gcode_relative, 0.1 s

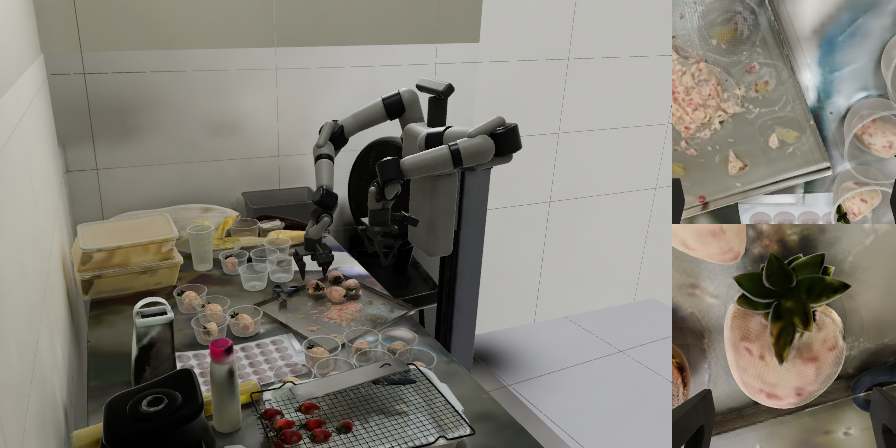R 395 -1 63, 0 -2 -100, 100 3 0, 67. L 310 289 233, 1 0 -100, 0 100 0, 89. Camera 941 1622 858, -34 -88 -34, -93 36 0

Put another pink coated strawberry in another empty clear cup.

T1 G91 G1 X0.3 Y-0.3 Z-5.5 A0.0 B0.0 C0.0 S69.4
